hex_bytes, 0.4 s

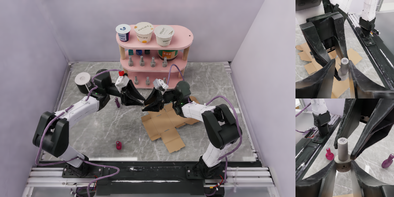R -22 738 434, -96 -4 -29, -29 1 96, 27. L -30 696 441, 96 0 -29, -29 -4 -96, 25. Camera 966, 0 84 54, 100 0 0

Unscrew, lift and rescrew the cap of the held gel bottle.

82B8807406388067EDFFF8987E25AB91D7F881CB42
